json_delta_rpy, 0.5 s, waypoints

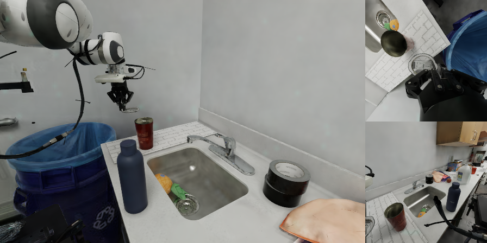R 566 503 180, 0 0 -100, -59 81 -1, 14. Camera 173 -342 447, 65 67 -36, 71 -70 -1

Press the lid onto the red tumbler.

{"arm": {"position": {"x": 6.3, "y": -92.6, "z": 30.8}, "rotation": {"roll": 0.2, "pitch": 0.4, "yaw": 0.4}, "grip": 0.00}}
